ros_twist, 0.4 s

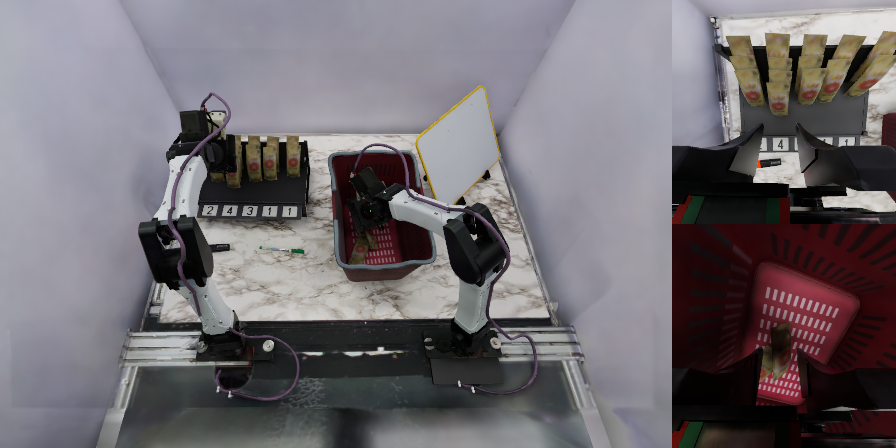R 351 -64 51, 42 16 -89, 34 -94 -1, 52. L 475 351 193, 69 -2 -72, -3 -100 0, 52. Camera -170 39 957, 50 -1 -87, -1 -100 0

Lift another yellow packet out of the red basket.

right_twist: {linear: {x: 0.002, y: -0.002, z: -0.001}, angular: {x: 0.01, y: 0.00, z: 0.01}}
right_gripper: {position: 0.052}
left_twist: {linear: {x: 0.000, y: 0.000, z: 0.000}, angular: {x: 0.00, y: 0.00, z: 0.00}}
left_gripper: {position: 0.052}
